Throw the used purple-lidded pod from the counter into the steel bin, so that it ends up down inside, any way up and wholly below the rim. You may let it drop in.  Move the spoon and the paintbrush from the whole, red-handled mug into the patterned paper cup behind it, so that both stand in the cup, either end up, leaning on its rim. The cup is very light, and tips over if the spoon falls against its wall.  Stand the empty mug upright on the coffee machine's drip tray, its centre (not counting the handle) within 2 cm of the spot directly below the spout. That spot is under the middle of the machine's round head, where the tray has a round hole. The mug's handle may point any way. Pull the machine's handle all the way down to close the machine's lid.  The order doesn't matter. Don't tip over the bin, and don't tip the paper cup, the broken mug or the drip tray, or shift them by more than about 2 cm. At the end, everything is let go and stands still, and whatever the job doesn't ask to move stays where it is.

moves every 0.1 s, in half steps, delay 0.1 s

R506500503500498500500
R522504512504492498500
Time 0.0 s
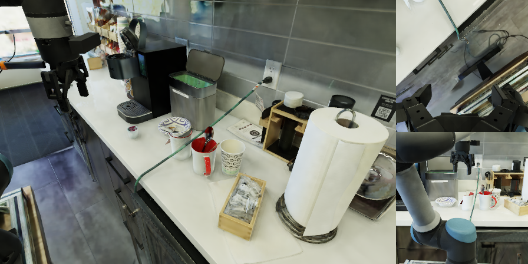C534 R426564377498600502499502400085

R548508525508482497500
R578514542515470495500
R611522556520460493500
R640528569525448490500
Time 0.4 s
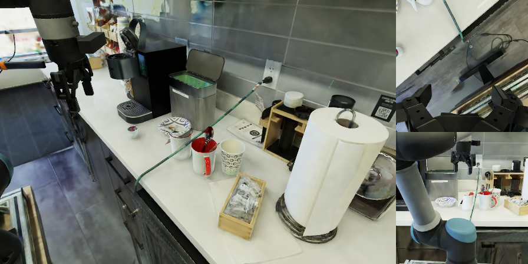C534 R431565379500600505505505400085

R665536578529438486500
R685544583532430480500
R700552583534426474500
R707560582534422469500
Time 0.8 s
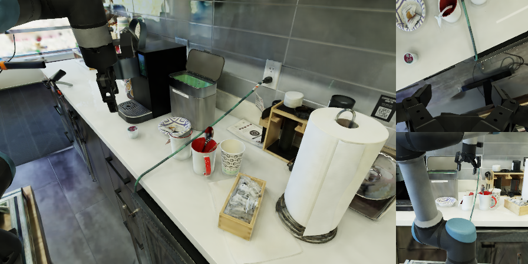C534 R452569390503598518534516407085

R711566577532420465500
R707570570531420460500
R698572562528424461500
R682572553527428459500
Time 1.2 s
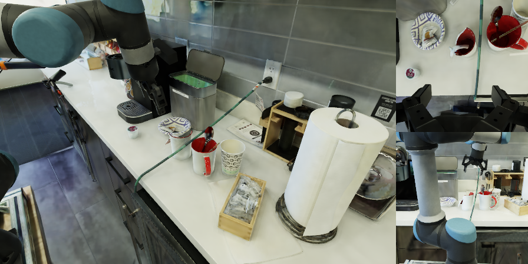C534 R478576399509594534564520426085

R663568544522436461500
R639562535520444464500
R612554526514456470500
R580540516510468477500
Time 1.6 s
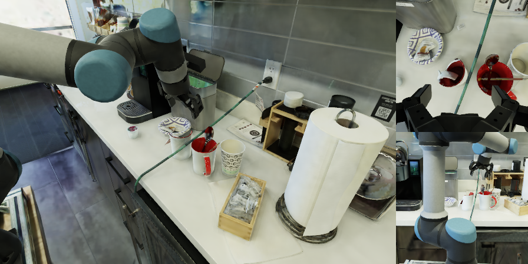C534 R495583404512589544582515445085

R551528509506480484500
R529518504504488493500
R514510502501494496500
R507506501
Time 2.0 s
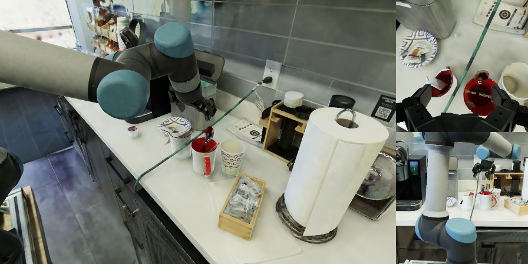C534 R502587406515586548589510455085

R504506501
R503504500
R503504500
hold
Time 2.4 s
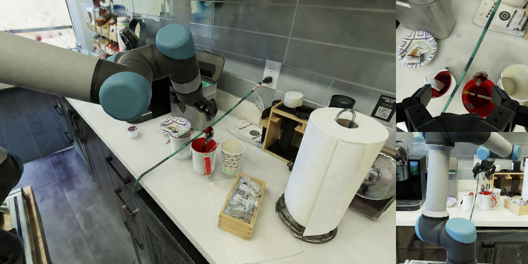C534 R503587406515586548589510456085

hold
hold
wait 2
R506510500500500500467
R513518501500500500467
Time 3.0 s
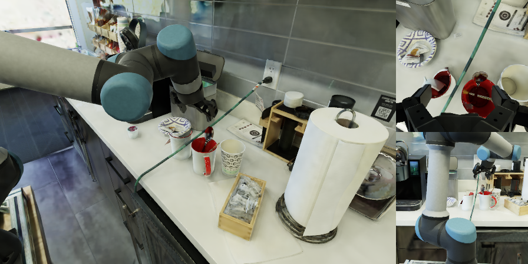C534 R503588406515586548589510456085

R514522499500500500467
R518528501
R523532502500500500478
R521528500500500500491
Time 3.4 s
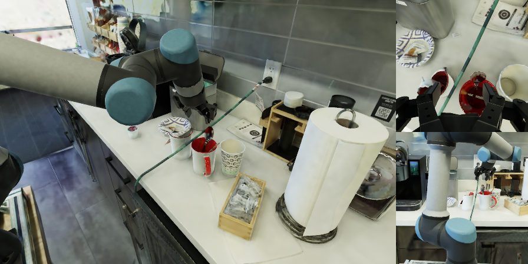C534 R505590406515586548589510456056

R523532502
R524532500
R521528500
R523530502
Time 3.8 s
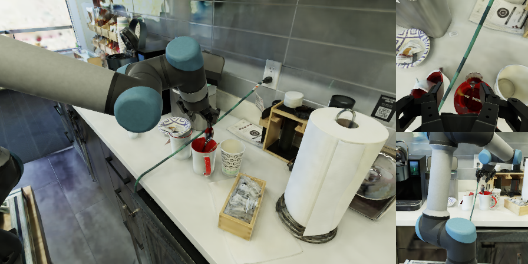C534 R508594406514586548589510456052

R521532503
R521530503
R519530503
R516528506
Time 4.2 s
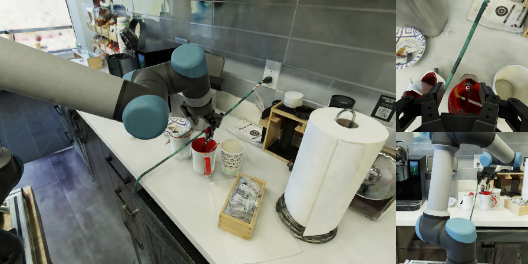C534 R510598406514586548589510456052

R516528506
R513526507
R512524508
R507522510
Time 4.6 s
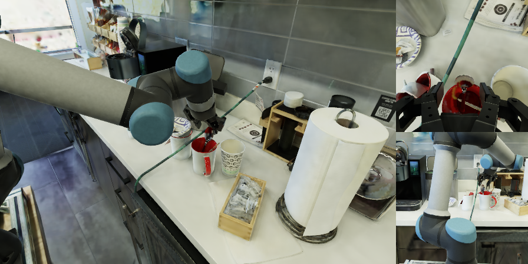C534 R512601407515586548589510456052

R507520510
R505518510
R505516510
R503514508
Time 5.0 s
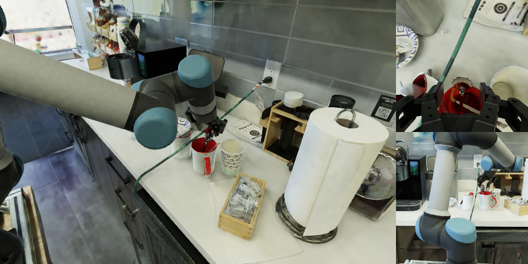C534 R513604408515586548589510456052

R502512507
R502512507
R502510507
R502510507
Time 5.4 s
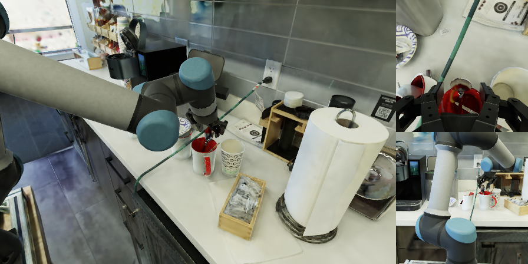C534 R514605408515586548589510456052

R499510507
R499510507
R499508507
R499508507
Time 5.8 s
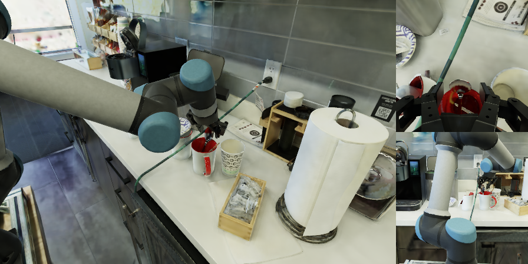C534 R514606409515586548589510456052

R499510507
R499510507
R499510507
R499510507
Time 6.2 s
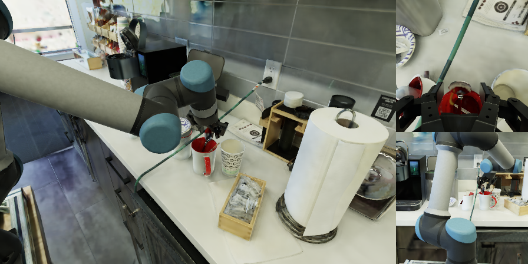C534 R514607409515586548589510456052

R499510507
R499510507
R499508504
R499506504
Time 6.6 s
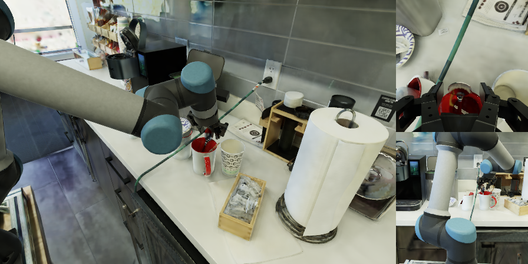C534 R514608410515586548589510456052

R497504503
R497502503
R497502503
R497502503
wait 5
R499500499500500500460
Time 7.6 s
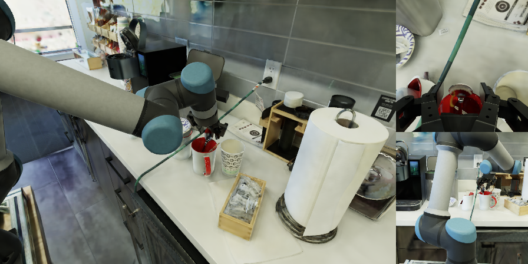C534 R514608410515586548589510456052

R499500499500500500460
R500500500500500500460
hold
R501498499500500500460
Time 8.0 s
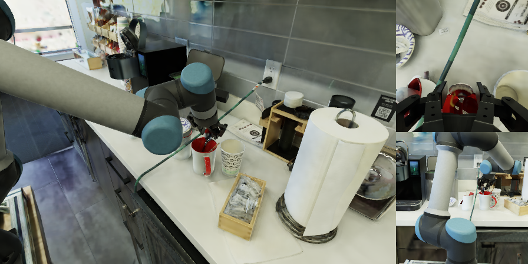C534 R514608410514586548589510456032

R501498499500500500468
R501498499500500500468
R501500499500500500468
hold
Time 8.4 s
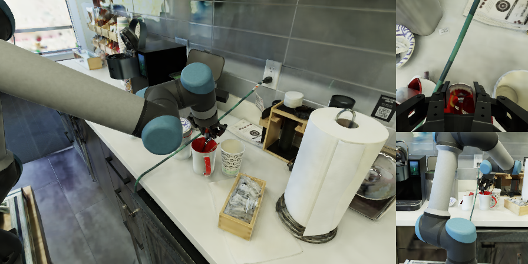C534 R514608410514586548589510456032

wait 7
R506482500
R518438498
R529382494
R534328490
R531302487
R522320488
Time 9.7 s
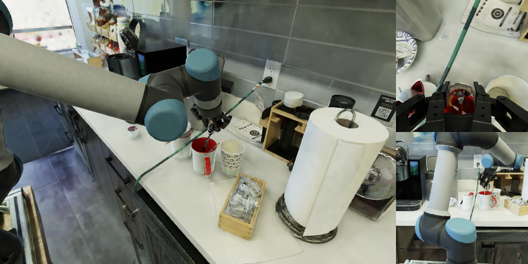C534 R518595409514587548589510456032

R511366491
R504414493
R500450497
R499472499
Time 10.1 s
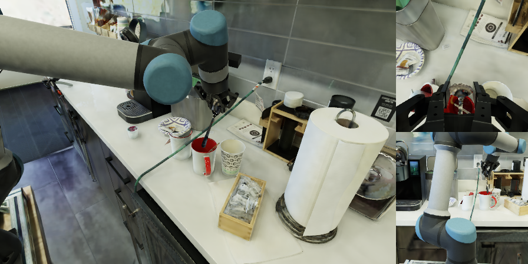C534 R520580408514587548589510456032

R499482499
R499488501
R499490501
R499494501
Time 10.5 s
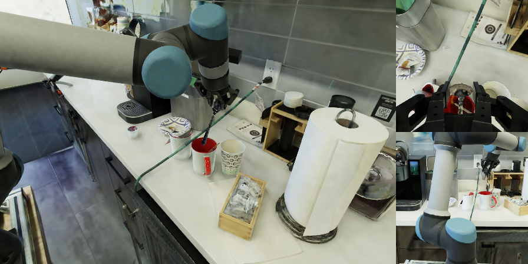C534 R520578408514586548589510456032

hold
hold
hold
hold
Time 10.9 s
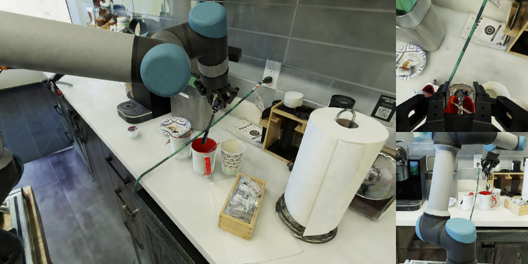C534 R520577408515586548589510456032

hold
R511498500501498499490
R523494499500498497490
R527492500498496496490
R537492498498496496490
R540492498497496494490
R538494497497496494490
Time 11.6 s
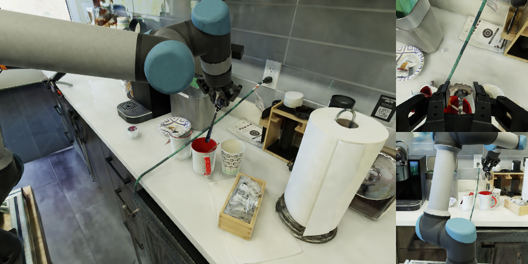C534 R522576408516586549590508457032

R541494497497496494490
R544492497497494494490
R541494497497496494490
R544494497497494494490
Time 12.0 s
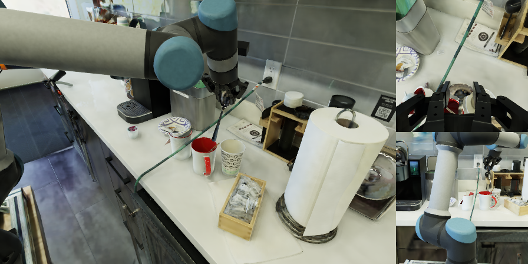C534 R527574408517586548591505459032

R545494495497494494490
R542496495497496494490
R542504495497496494490
R545510495495494493490
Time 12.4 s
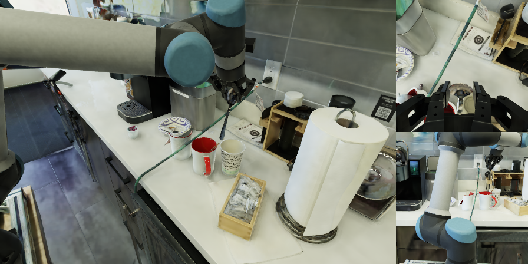C534 R532572408519586548592502461032

R539514495497496494490
R534526496497496494490
R528536496
R522538496
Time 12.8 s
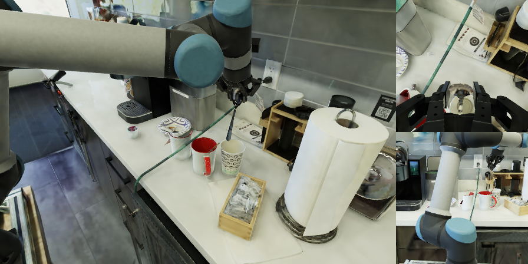C534 R536573408520586547593499463032

R517544496
R511550497
R507548495
R504552496
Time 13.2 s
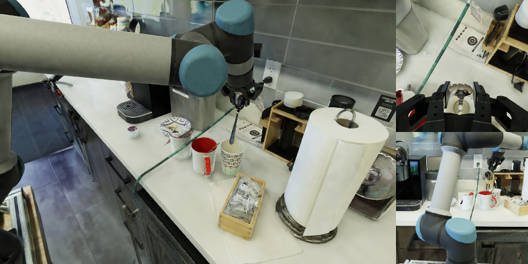C534 R538577408521586547593498463032

R504554496
R503552497
R503554497
R503556497
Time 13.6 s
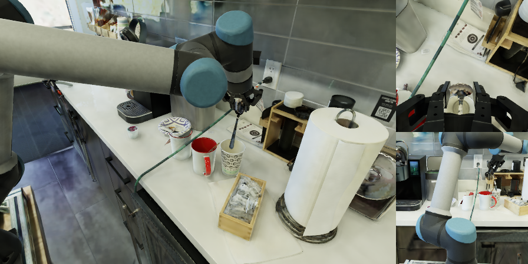C534 R538582408521586547593498463032

R501552496
R501554496
R501556496
R501552496
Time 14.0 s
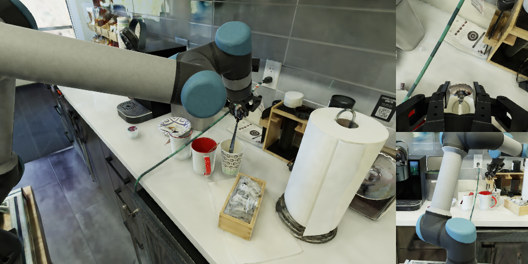C534 R538587408521586547593498463032

R501554496
R501554496
R501552496
R501550496
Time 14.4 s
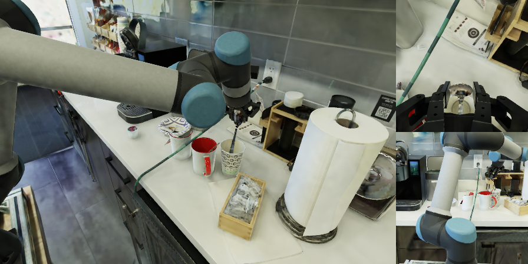C534 R538591408521586547593498463032

R501548496
R501546496
R501544496
R501540496
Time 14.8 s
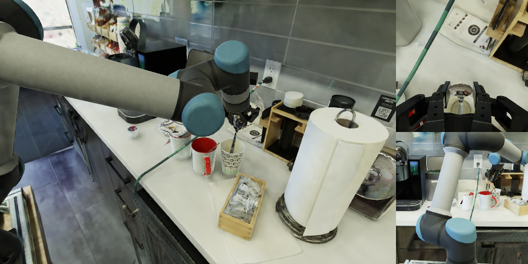C534 R538596408521586547593498463032

R501538496
R501536496
R501534496
R501532496
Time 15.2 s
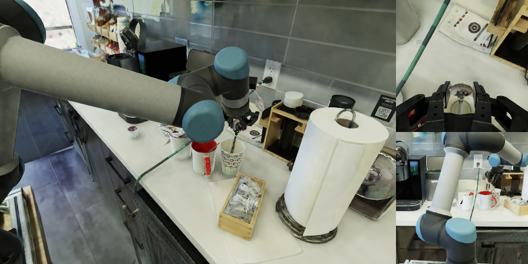C534 R538599408521586547593498463032

R500530497
R500528497
R500526497
R500526497
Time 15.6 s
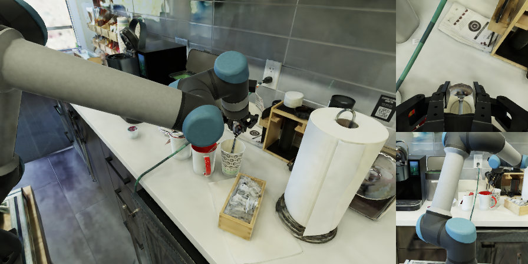C534 R538601408521586547593498463032

R500524497
R500524497
R500522497
R500522497
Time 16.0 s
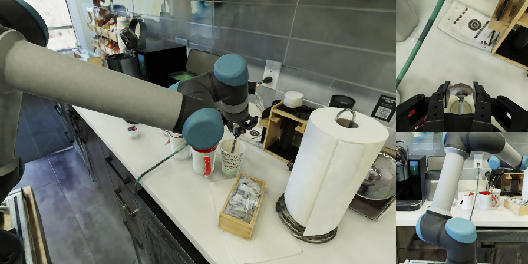C534 R538603408521586547593498463032

R500522497
R500522497
R500522497
R500522497
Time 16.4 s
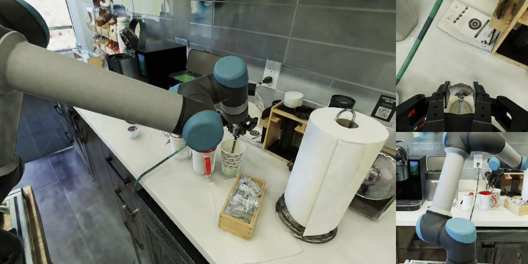C534 R538604408521586547593498463032

R500520497
R500520497
R500520497
R500520497
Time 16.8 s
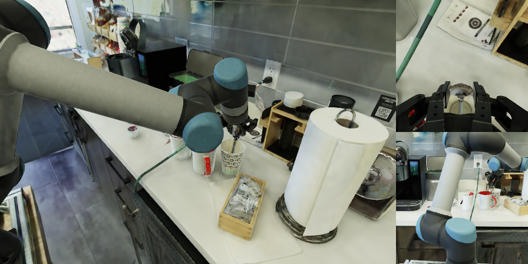C534 R538605408521586547593498463032

R500518497
R500516497
R500516497
R500514497
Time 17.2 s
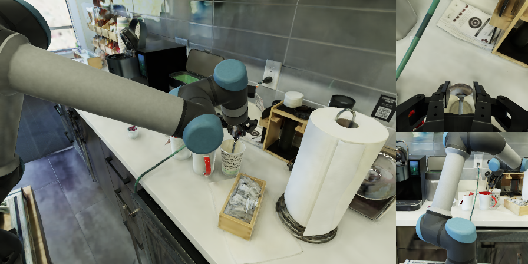C534 R538605408521586547593498463032

R500512497
R500510497
R501506499
hold
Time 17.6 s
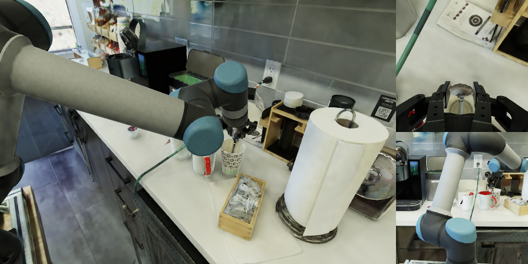C534 R538607408520586547593498463032

hold
hold
hold
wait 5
R500496500500500500514
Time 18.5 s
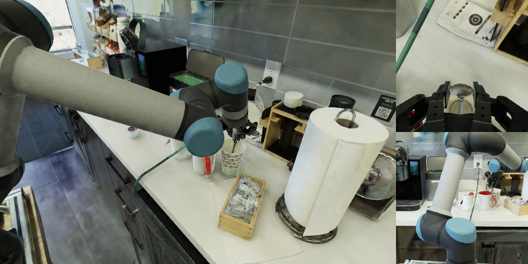C534 R538607408520586547593498463032

R500496500500500500514
R497486494500500500514
R494478489500500500514
R492468482500500500514
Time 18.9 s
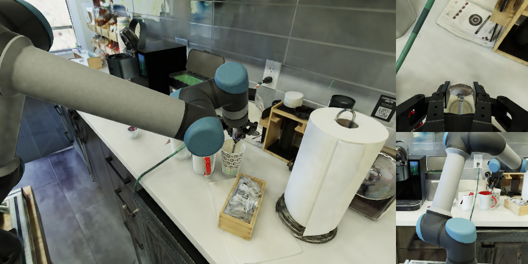C534 R538607407520586547593498463046

R489460479
R489456476
R489456479
R491466483
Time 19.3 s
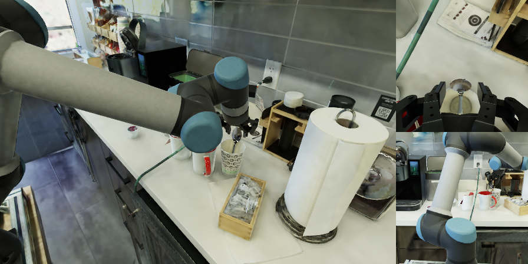C534 R537603405520586547593498463046

R494476489
R497484494
R497490497
R497492500
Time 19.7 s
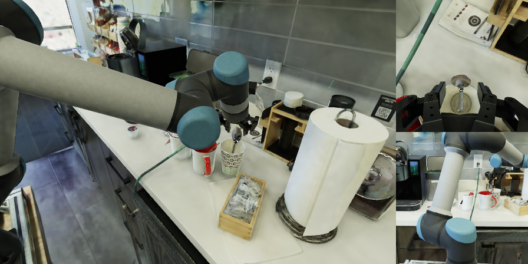C534 R537600404520586547593499463046

R497494500
R499496501
hold
hold
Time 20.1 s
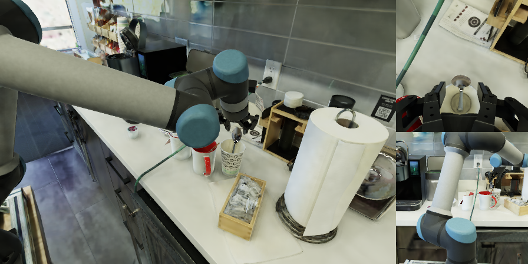C534 R537599404520586547593498463046

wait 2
R494502495503504506500
R482502478506516517500
R463502458514534535500
R445498436521552551500
R427494420527570568500
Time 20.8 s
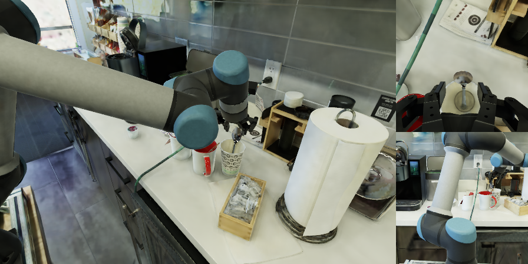C534 R535599401518586548590505458046

R415490412529580578500
R411488413529582581500
R417486424526574575500
R434488442521560560500
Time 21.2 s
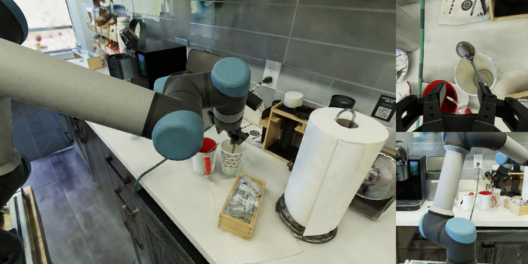C534 R524598390506583555563539433046

R456490462514540540500
R474494479508524524500
R485498489505512513500
R494500495502506507500
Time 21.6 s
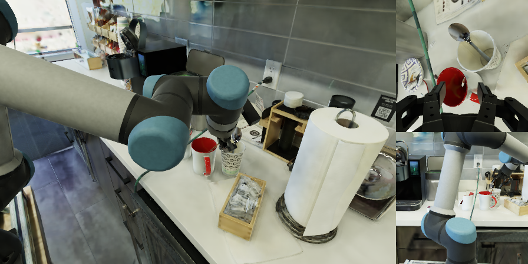C534 R519597386502581559545551427046

R497500497
hold
hold
hold
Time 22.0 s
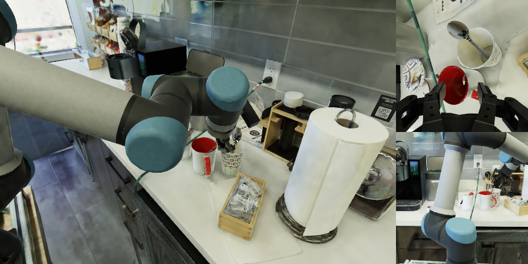C534 R518597386501581559543553427046

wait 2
R503522514
R502564540
R500588554
R498582550
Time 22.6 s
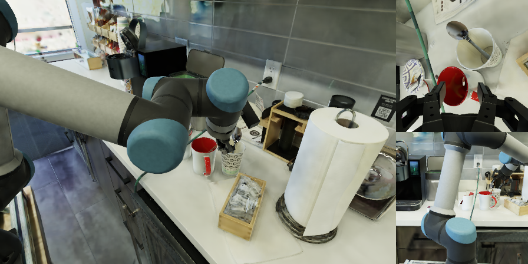C534 R519599387502581559543553426046

R496562537
R495540523
R496524513
R497514506
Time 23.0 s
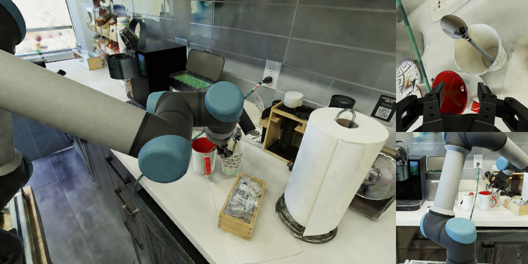C534 R519607392502581559543553426046

R499506501
hold
R500496497
R500494497
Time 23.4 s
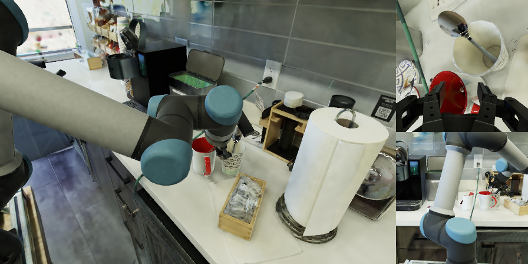C534 R518609393502581559543553427046

R501494496
R501494496
R503494497
R503494497
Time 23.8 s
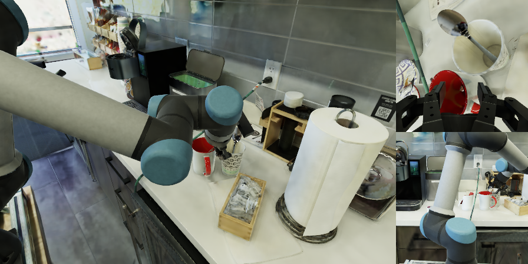C534 R518609393501581559542553427046

R503494497
R501496499
hold
hold
